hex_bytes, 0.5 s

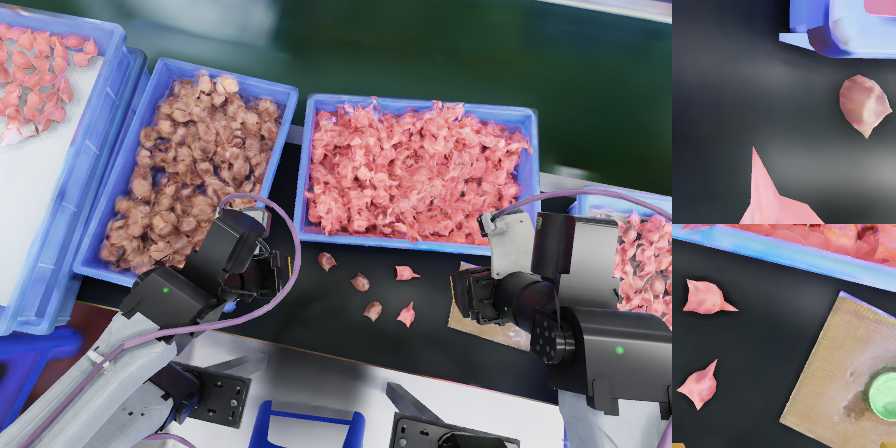R 201 561 67, -7 94 34, 99 1 16, 47. L -105 676 102, 32 90 30, 94 -33 -3, 24. Camera 772, 0 97 25, 100 0 0

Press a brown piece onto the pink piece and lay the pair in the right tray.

79E5F4A368CD7935EF8299338A666E4AB8A84D8C5A
